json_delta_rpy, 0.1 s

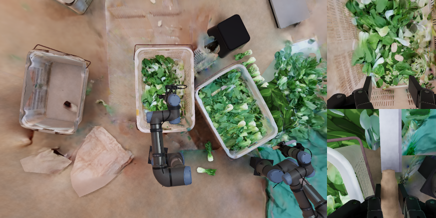R 248 -467 417, 0 3 -100, -90 -43 -1, 25. L 535 503 462, 3 12 -99, 0 -99 -12, 53. Camera 565 617 2193, -7 -6 -100, 13 -99 5

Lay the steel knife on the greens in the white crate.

{"right": {"position": {"x": 5.6, "y": 26.2, "z": 4.6}, "rotation": {"roll": 0.0, "pitch": 0.0, "yaw": 0.7}, "grip": 0.00}, "left": {"grip": 0.59}}
